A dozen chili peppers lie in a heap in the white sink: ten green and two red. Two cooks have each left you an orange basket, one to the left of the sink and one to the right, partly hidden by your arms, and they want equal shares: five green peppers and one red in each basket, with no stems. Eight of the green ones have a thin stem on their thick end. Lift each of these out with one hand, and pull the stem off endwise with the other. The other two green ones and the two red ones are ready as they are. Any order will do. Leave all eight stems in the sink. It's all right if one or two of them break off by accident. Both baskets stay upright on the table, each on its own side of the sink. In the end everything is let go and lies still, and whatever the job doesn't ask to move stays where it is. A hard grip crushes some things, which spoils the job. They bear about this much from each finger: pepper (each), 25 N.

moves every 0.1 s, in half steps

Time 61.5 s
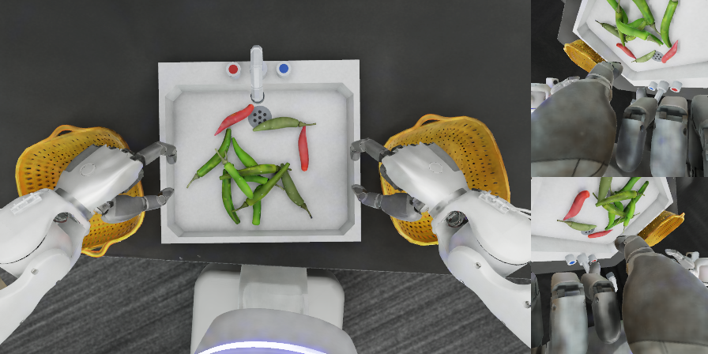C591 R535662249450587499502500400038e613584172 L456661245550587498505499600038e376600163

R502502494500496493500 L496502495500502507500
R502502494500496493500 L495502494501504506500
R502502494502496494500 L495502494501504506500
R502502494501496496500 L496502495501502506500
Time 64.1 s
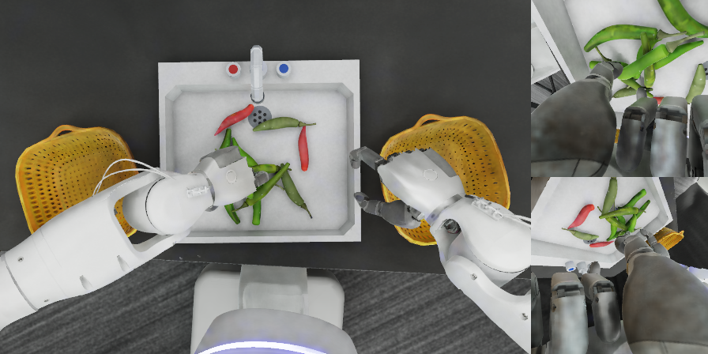C591 R536663246460591497508500400038e613583171 L483689242500600501578499563038e400607195

hold
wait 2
L499510502500500500494
L498522503500500500494
L499524502
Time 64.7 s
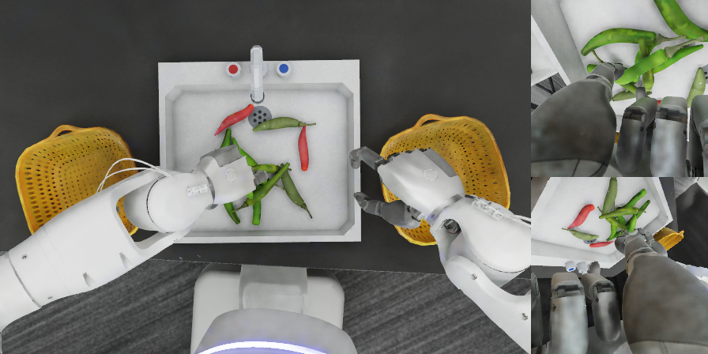C591 R536663246460591497508500400038e613583171 L483692242500600502578499563033e400608196

L499524502
L500520500
L501514498
L500508500500500500481
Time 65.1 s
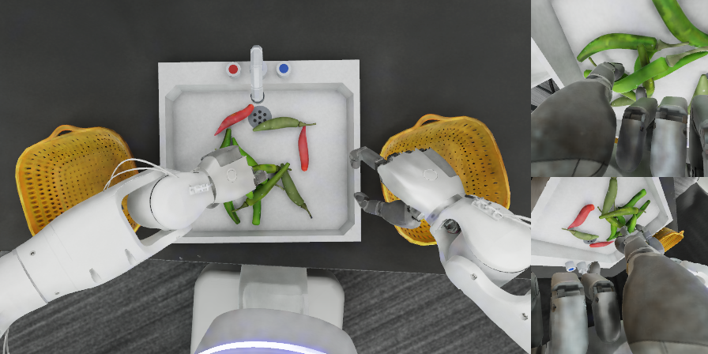C591 R536663246460591497508500400038e613583171 L483696242500600501578499563026e401609196

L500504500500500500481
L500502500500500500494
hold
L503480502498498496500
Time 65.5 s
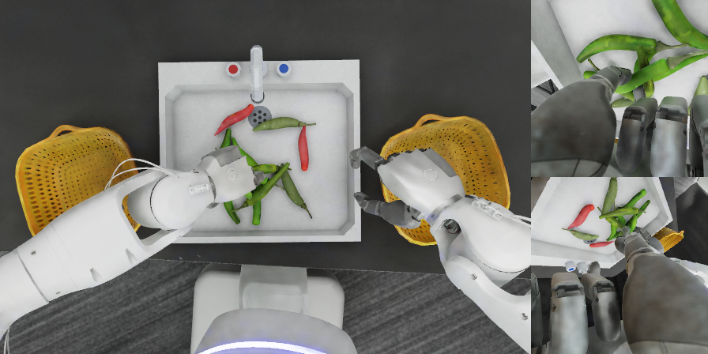C591 R536663246460591497508500400038e613583171 L483695242501600501578499563012e401609196

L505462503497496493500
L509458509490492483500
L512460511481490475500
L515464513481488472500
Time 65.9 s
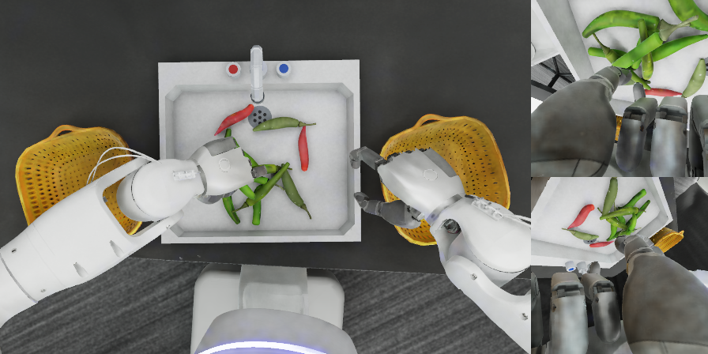C591 R536663246460591497508500400038e613583171 L485687244515599492573494568012e399609195

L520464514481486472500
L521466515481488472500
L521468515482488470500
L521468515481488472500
